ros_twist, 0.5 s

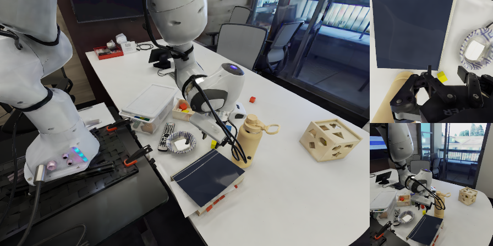R 458 -187 132, -2 12 -99, -22 97 12, 63. Camera 81 -543 684, 43 62 -66, 82 -57 0

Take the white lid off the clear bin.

twist: {linear: {x: 0.005, y: 0.113, z: 0.028}, angular: {x: -0.01, y: 0.00, z: 0.11}}
gripper: {position: 0.056}
